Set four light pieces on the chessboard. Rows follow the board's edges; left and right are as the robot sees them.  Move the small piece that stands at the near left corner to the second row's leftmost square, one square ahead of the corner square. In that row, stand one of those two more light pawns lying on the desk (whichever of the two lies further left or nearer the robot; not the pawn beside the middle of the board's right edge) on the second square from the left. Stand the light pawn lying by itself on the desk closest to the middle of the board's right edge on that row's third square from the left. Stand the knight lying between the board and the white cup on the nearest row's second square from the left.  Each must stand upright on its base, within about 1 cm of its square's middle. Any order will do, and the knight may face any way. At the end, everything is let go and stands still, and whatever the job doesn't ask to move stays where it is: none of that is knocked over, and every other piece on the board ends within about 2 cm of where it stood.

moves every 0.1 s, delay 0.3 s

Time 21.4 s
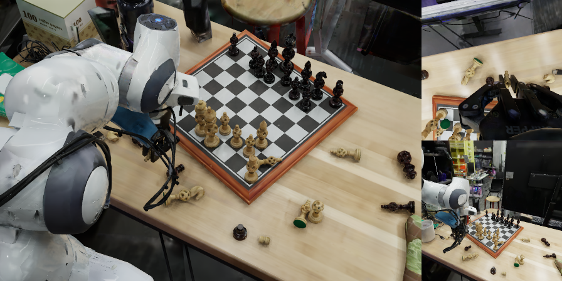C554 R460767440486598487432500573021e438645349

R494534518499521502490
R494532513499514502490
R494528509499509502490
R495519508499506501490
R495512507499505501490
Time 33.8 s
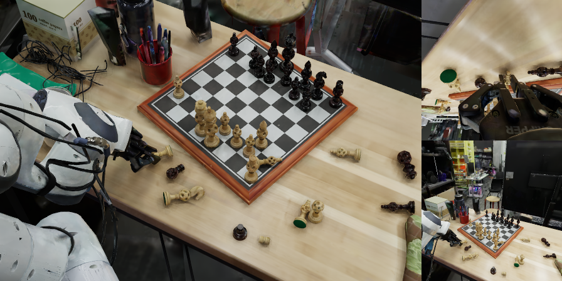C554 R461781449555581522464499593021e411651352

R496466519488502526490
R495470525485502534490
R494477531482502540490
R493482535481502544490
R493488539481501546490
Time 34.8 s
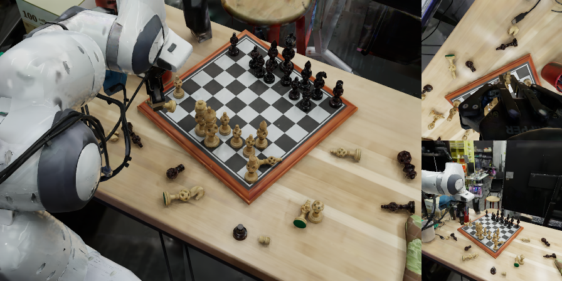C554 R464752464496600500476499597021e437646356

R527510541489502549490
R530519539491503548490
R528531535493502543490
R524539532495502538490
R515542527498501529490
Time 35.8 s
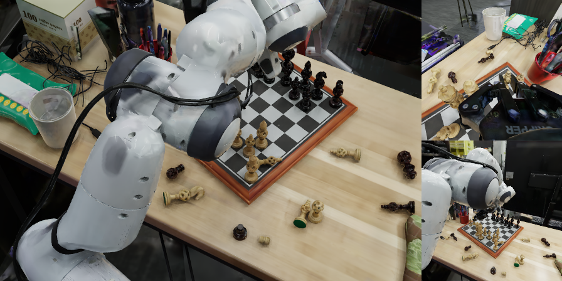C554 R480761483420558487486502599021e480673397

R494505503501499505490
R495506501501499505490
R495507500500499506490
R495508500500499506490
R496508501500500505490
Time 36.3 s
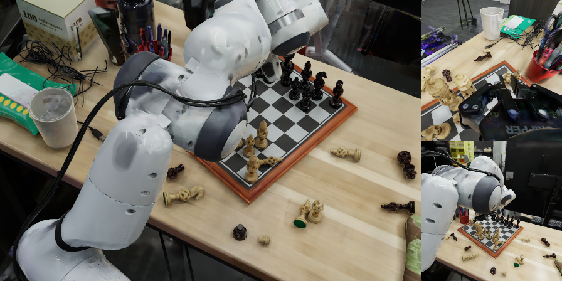C554 R480763486418556487486501599021e482678400

R498507501500500503490
R499504501
hold
R500497501
R500497500
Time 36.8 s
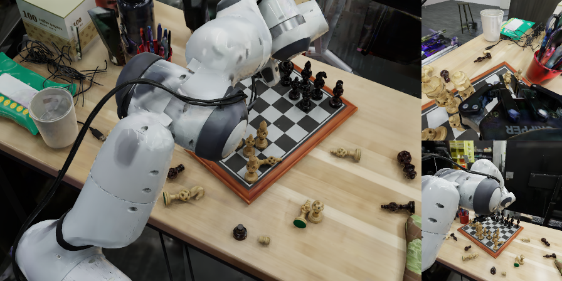C554 R479766485416552487485501599021e482679402

hold
hold
hold
hold
hold
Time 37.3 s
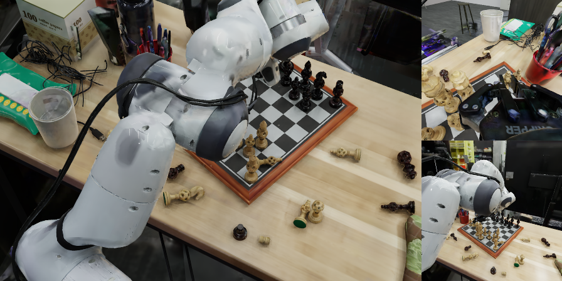C554 R479766486415552487485500599021e483680402

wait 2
R500504498
R500509498
R500513498
R499517499
R499517500
R500517501
R500514502
R501511502
R501509503
R501509503
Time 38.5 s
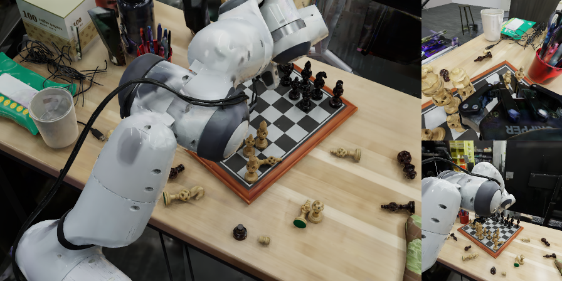C554 R479768485415551486485502599021e483681403

R501509503
R501509503
R501508501
R501506500
R501503499
hold
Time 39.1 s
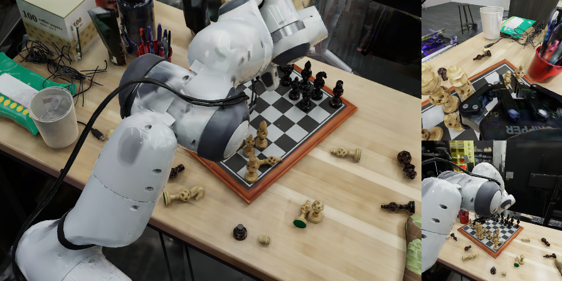C554 R479769486415551487485501599021e483682403

hold
hold
R501500499500499500514
R501500499500499500508
R500499499500499500508
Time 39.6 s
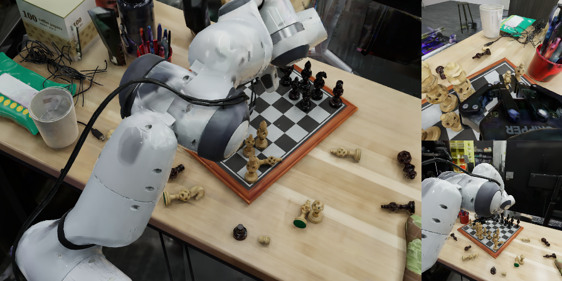C554 R479771486415552487486500599021e483682403

hold
hold
hold
hold
R502494500
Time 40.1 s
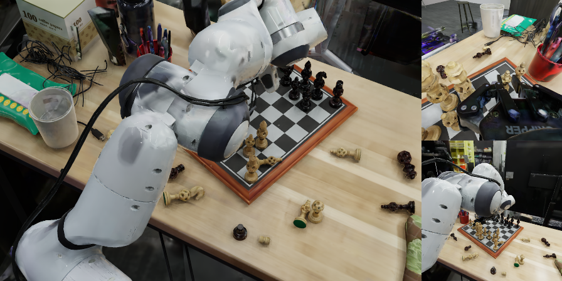C554 R479771486416552487485500599028e483682403

R504490501
R506481501
R508473501
R519466498500501495500
R529461495500503490500
R545461490501505481500
R556463487501507475500
R564470485502509468500
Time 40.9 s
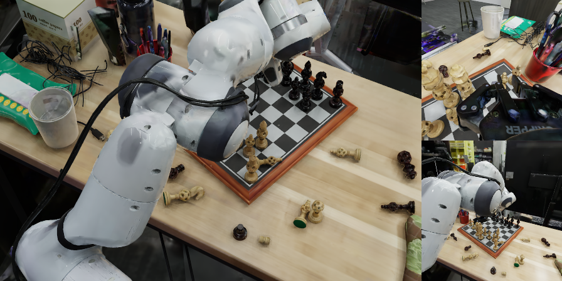C554 R482766487417555487484498599028e483680402

R566478483502510465500
R564487479502511464500
R561493477501511463500
R558499473501511463500
R556502471500511462500
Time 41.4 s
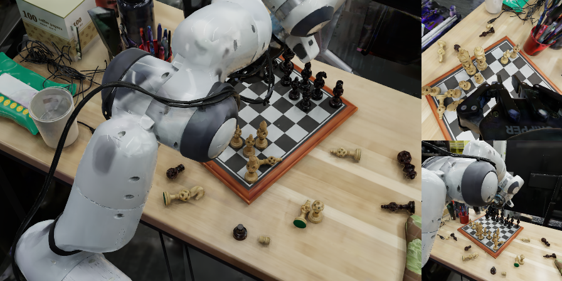C554 R506755483441581495489499599028e478669394

R552507466500511463500
R550510462500511463500
R547516458500511463500
R546520455500510464500
R542525455499510466500
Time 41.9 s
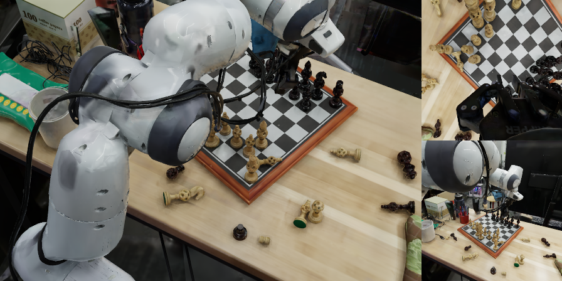C554 R536756474493600499501501600028e468658385

R539528457500509468500
R533530463500508473500
R529531468501507478500
R523530477502506485500
R520530485502505489500
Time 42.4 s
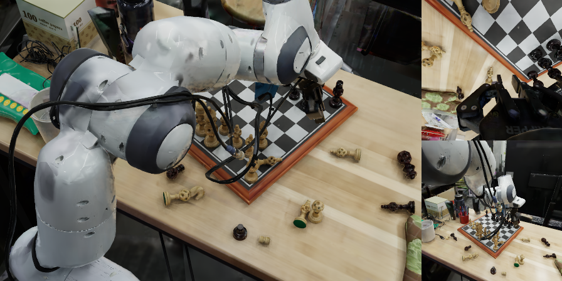C554 R555764460536593493510503599028e464655380

R514526493502504494500
R510521499502503497500
R505513502502503499500
R504507503502503499500
R504502504502503499500
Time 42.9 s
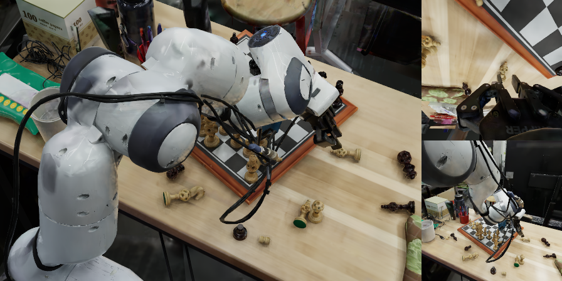C554 R564774451551585491514502599028e466656382

R504501504503503498500
R504501504502502498500
R504501504502502499500
R503502503
R503501503
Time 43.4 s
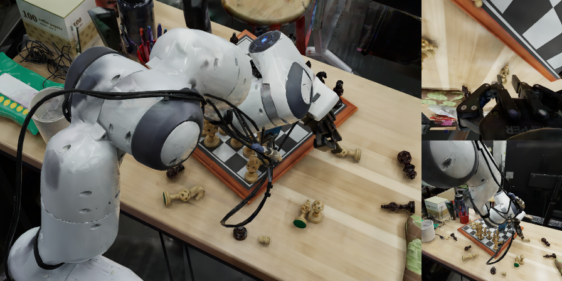C554 R564776451552585491515502599028e467657384

R502501502
hold
hold
hold
hold
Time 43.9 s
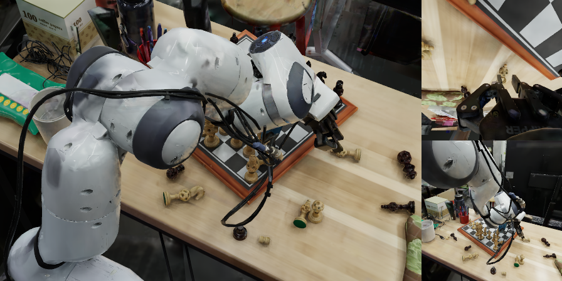C554 R565777451552585491516500599028e468658384

hold
R501504499500500500506
R503508498500500500506
R506513498500500500505
R507516498
R508516499
R508515499
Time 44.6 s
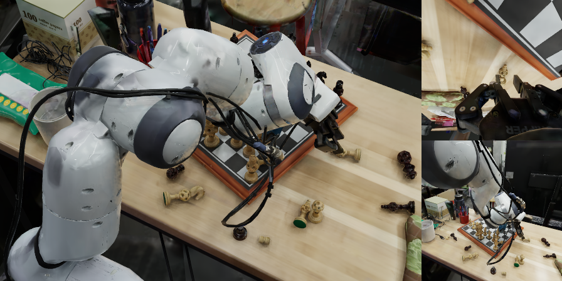C554 R566778451552585491516500599035e468659385

R508511500
R507508500
R505504500
R504501499
R503500499
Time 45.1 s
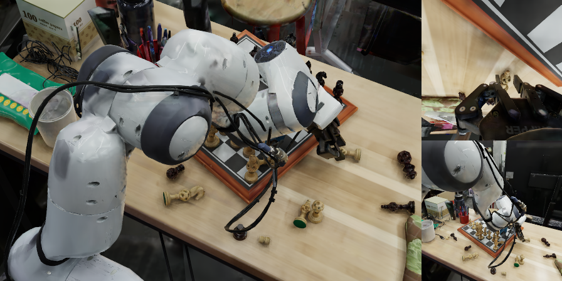C554 R567783451552585491516500599035e470661388

R503499499
R503500499
R502500499
R502500499
hold
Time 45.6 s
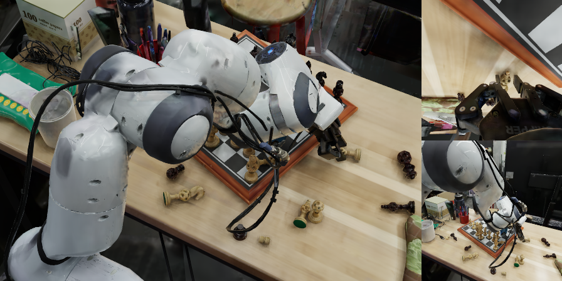C554 R568784451552585491516500599035e471661389

hold
hold
hold
R498501501
hold
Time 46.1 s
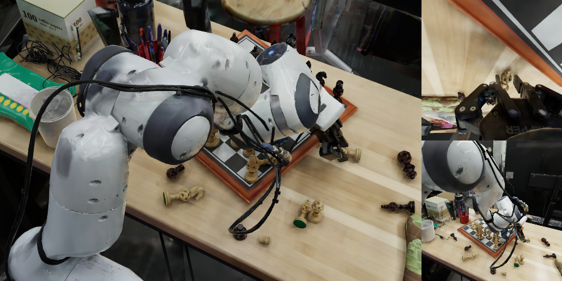C554 R569784450552585491516500599035e471661388

hold
hold
hold
hold
R500499500500500500465
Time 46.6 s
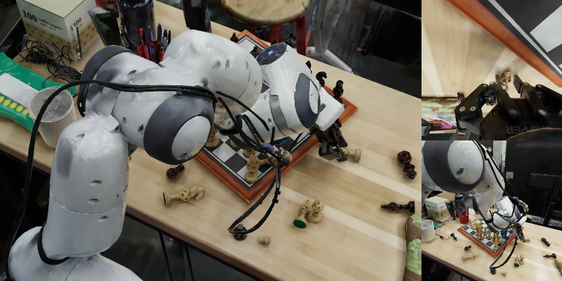C554 R569784451552585491516500599035e471661388

R500499500500500500465
R500499500500500500469
R500499500500500500478
R500499500500500500480
R500499500500500500480
R500494500500500500480
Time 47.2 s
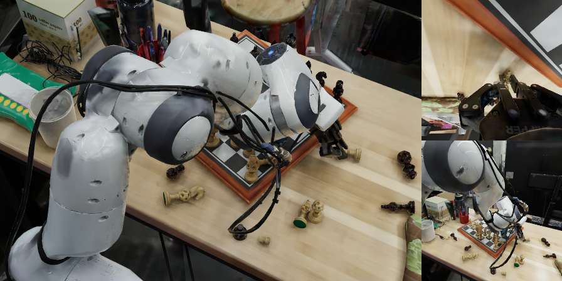C554 R569784451552585491516500599021e471661388

R500488499
R496476501500500502490
R492465502500499504490
R479456506500497511490
R467452511500495518490
R452452517500491525490
R442454521500489530490
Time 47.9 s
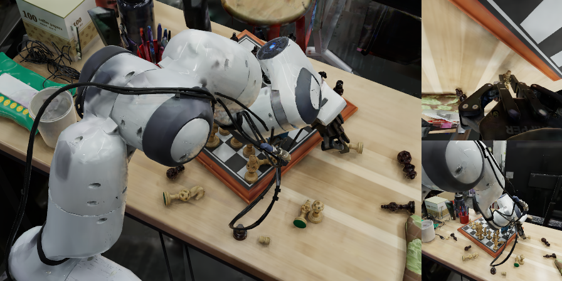C554 R569777453551586493516498599021e470659386

R435459524500487534490
R433464526499486536490
R432470527499485537490
R432474529499484538490
R431481529499484539490
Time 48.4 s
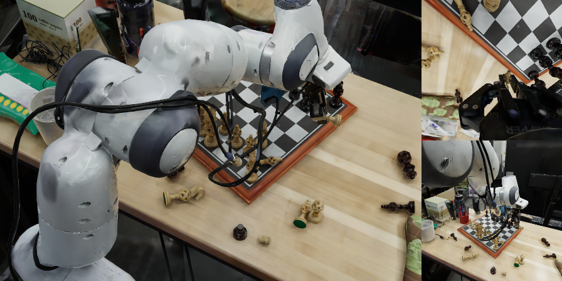C554 R553762461523597498508500600021e466655380

R431487530498484540490
R431494528497484540490
R431499527497484540490
R430503525496485540490
R429505523495485540490
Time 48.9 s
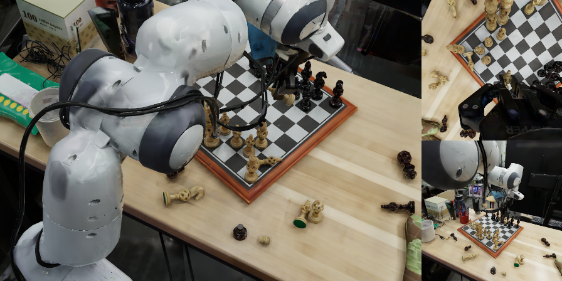C554 R527752469479598495491503600021e468657383

R432508521494486538490
R434510520494486537490
R443515516494487533490
R451518511495489529490
R464522506496491523490
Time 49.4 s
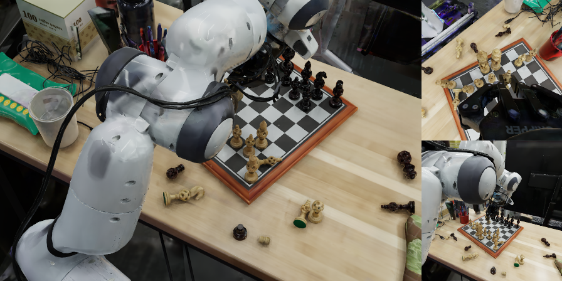C554 R501754475440577480474504596021e478669394

R473523502498493518490
R483518503500495512490
R488512504501497509490
R491502505502498506490
R492497505502498505490
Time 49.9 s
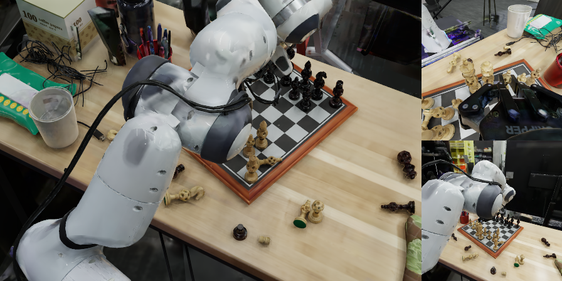C554 R487764476425557467462504592021e484683403

R491494504502498505490
R491494504502498505490
R490495503501498505490
R490496503501499505490
R492498503501499504490
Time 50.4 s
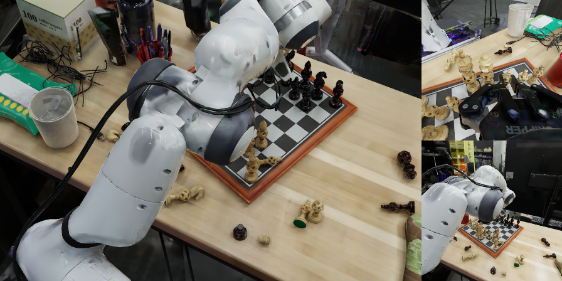C554 R487766477424555466461503592021e486687405

R494499503
R498500501
hold
hold
hold
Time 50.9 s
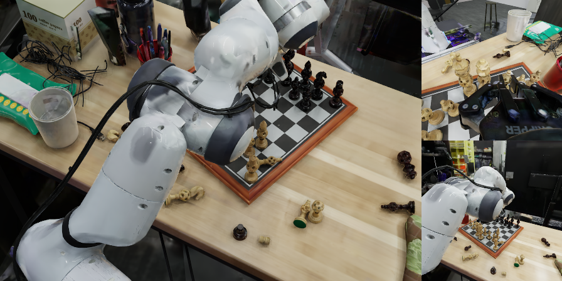C554 R484765477422552466460500592021e486687405

hold
hold
hold
hold
R499504500
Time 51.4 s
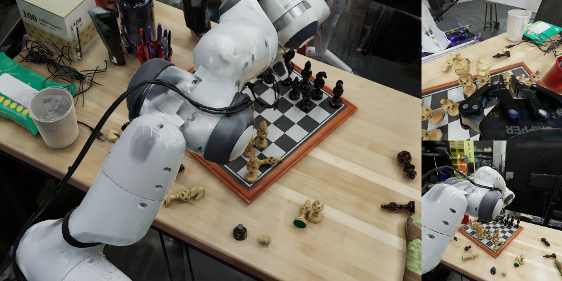C554 R485766477422552466460500592021e485688406

R499509500
R499513500
R500516500
R500516500
R501514501
R501510502
R501508503
R501506504
R501506504
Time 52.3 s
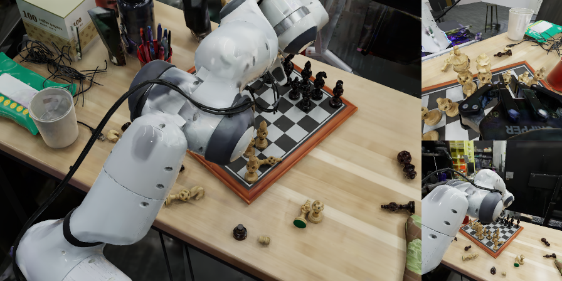C554 R484769477421550465459501591021e486689407

R501506504
R501505502
R501504500
R500503499
R500502498
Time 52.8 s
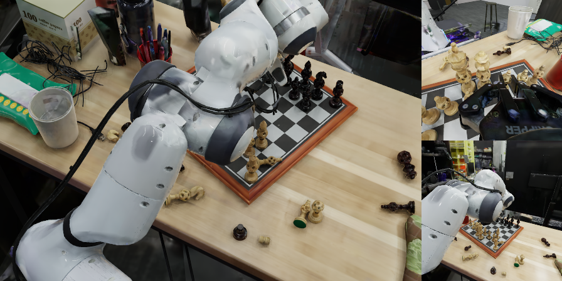C554 R484770478421551466460500592021e486690407

R500501497
R500501497
R500500497
R500500498
R500500498
R500500498
R500500498
R500500498
R500499498500500499514
R500499498500500499507
R500499498500500500507
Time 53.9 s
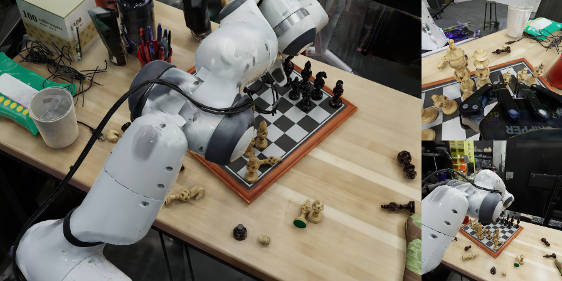C554 R484771478422552466460500592021e486690407

R499498500
R499497501
R500496501
R500496501
R500497501
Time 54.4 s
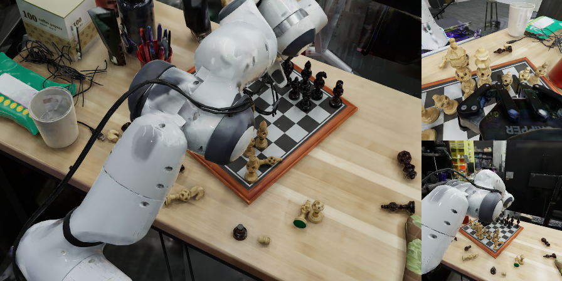C554 R485771477422552465460501591028e486689407

R499498501
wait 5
R501495502
R503490503
R505483504
R506476504
R505465504500502499500
R504456504501503498500
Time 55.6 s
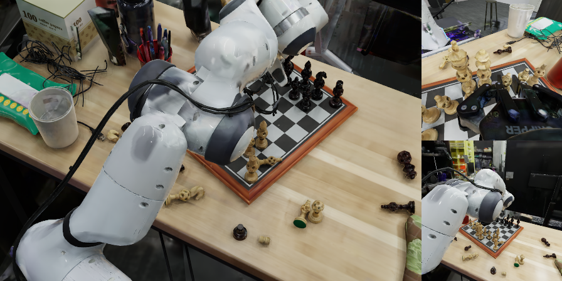C554 R485770477422553466460500592028e485688406

R500443500501504496500
R496432494502505494500
R489433477502506492500
R483438461502506491500
R480456443502507490500
